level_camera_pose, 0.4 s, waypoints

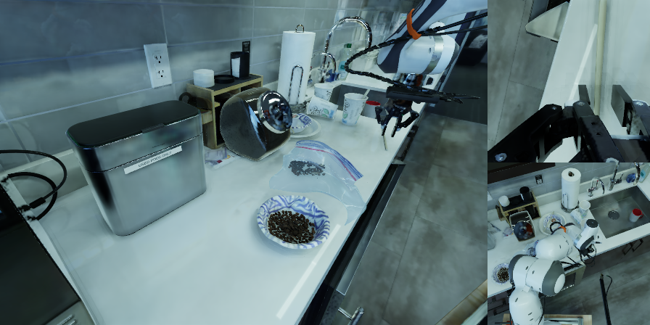R 535 369 780, 0 100 -2, -92 1 40, 28. Camera 402, 1 54 84, 100 -1 0
R634592445500600498408501540028

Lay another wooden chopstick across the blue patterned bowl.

R634597446500600499408500538028
